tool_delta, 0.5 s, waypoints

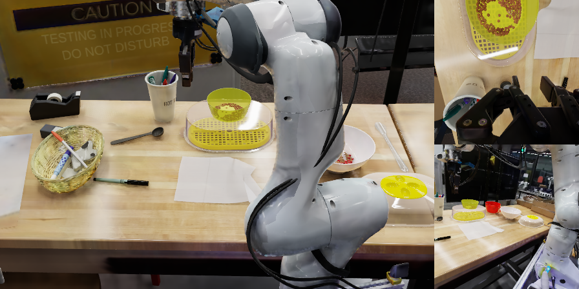R -79 733 1301, -4 98 -19, -6 -19 -98, 38. Camera 917, 0 59 81, 100 0 0

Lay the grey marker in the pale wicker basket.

R372657597518502507499
